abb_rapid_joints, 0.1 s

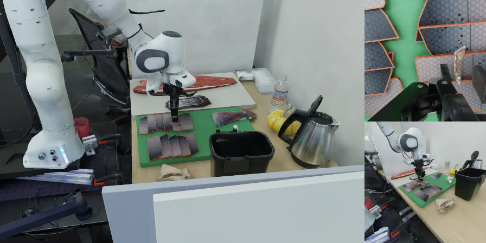R joints 10 -1 -5 -150 1 151 13, 435 38 69, 0 0 -100, 16 99 0, 30. Camera 285 -944 741, 15 81 -57, 98 -18 0
MoveAbsJ [10.1,-1.3,-4.8,-150.2,0.8,151.3,12.9], vmax, fine, tool0;
g_MoveTo 29.8;

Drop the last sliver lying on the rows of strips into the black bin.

MoveAbsJ [10.0,-0.4,-4.8,-150.1,1.0,152.2,13.7], vmax, fine, tool0;
g_MoveTo 30.1;
